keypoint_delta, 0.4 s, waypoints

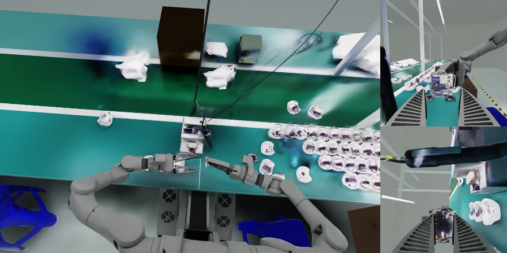R 123 1126 367, -93 0 36, 0 100 2, 32. L 48 1129 359, 100 1 1, 1 0 -100, 62. Camera 1306, 2 89 45, 100 -2 0

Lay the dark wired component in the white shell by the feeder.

R499504498500507501500494499 L501501499500499495500499504
